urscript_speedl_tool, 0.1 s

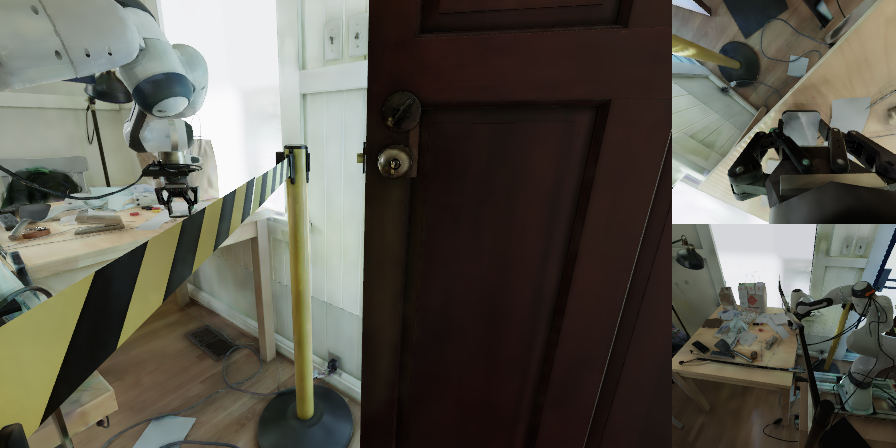R -539 285 1097, 0 100 0, -99 0 -10, 63. Camera 325, 0 28 96, 100 1 0

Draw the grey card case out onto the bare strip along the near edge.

speedl(in_tool([0.021, 0.019, -0.005, 0.00, 0.01, 0.05]), a=5)
rq_move(189)
